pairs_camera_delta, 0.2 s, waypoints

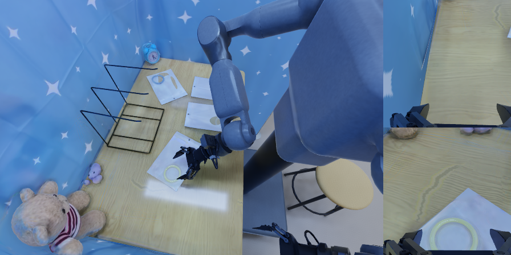R -64 167 714, -69 48 54, -22 -85 48, 88. L 198 369 550, -75 22 62, 16 -85 50, 89. Camera 764, 0 -50 -87

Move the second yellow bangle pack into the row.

R: position x=-2 y=+6 z=+0 rotation rx=-0.7 ry=+0.9 rz=+0.8 grip=+1 | L: rotation rx=-0.1 ry=+0.0 rz=-0.1 grip=+1
